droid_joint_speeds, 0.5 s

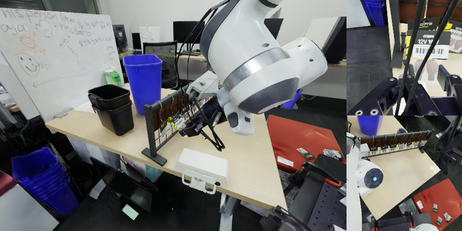R joints 99 26 -62 -135 142 169 65, 498 255 164, 62 26 -74, 38 -92 0, 37. Camera 229 513 460, 67 -51 -54, -61 -79 -1

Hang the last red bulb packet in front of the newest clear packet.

[-0.22, 0.06, 0.18, 0.14, -0.13, 0.02, 0.13, 0.71]
